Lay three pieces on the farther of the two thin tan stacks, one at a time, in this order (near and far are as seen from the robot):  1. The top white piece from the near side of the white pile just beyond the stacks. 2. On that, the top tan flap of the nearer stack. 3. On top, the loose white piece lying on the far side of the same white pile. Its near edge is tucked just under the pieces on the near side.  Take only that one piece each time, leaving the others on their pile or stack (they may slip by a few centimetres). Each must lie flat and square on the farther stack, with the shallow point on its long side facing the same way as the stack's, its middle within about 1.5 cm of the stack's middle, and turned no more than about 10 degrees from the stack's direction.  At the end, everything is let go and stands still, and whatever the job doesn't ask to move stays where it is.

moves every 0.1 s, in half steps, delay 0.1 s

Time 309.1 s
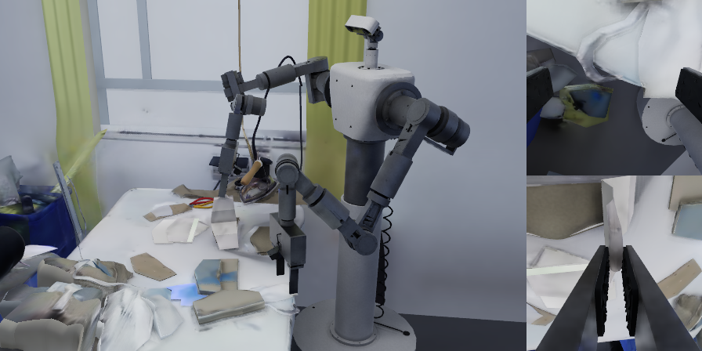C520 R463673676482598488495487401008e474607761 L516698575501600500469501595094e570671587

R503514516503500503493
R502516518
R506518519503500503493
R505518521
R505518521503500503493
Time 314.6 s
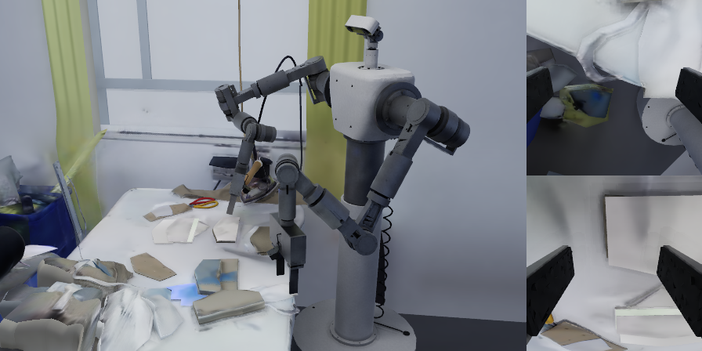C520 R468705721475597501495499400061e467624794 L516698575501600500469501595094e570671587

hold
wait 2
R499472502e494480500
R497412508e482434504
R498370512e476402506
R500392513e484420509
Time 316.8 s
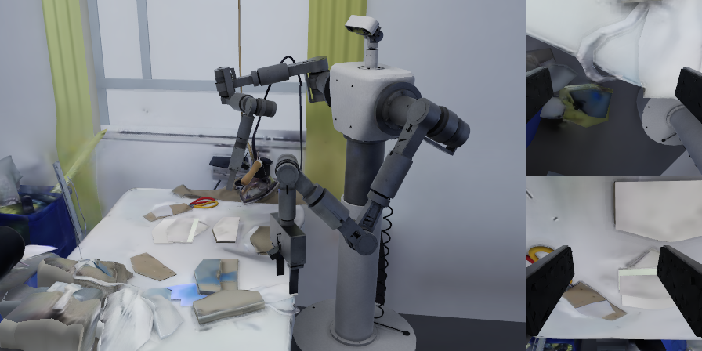C520 R467683723475597500495499400061e463608796 L516698575501600500469501595094e570671587

done
